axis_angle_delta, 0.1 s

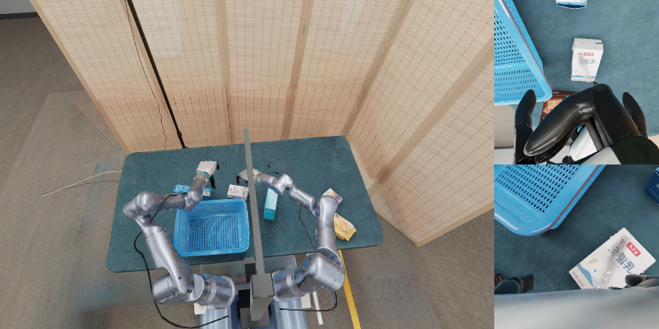R 506 -10 100, -39 33 -86, 79 60 -13, 91, tips -25 76 134, -33 152 135, -35 78 86, -46 79 69, -62 78 62. L 524 135 194, -9 -49 -87, 99 -17 0, 99, tips 27 72 135, 37 157 132, 37 79 83, 48 81 66, 63 81 57. Camera -137 18 1277, 56 -3 -83, -7 -100 -1

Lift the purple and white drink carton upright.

right position: -0.1 -0.7 2.7; rotation: -0.16 0.50 -0.85 1.9; gripper: 9.2; thumb: 0.0 0.0 0.0; index: 0.0 0.0 0.0
left position: 0.1 -0.4 -0.5; gripper: 9.9; thumb: 0.0 0.0 0.0
